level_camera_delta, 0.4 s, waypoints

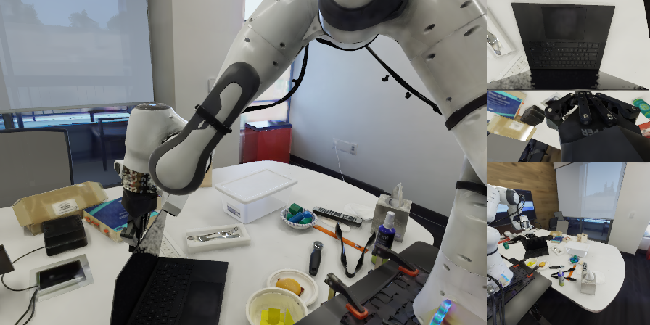R -242 441 596, -18 98 1, -5 0 -100, 0. Camera 650, 1 34 94, 100 -4 0

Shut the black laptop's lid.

R611555490499499494499
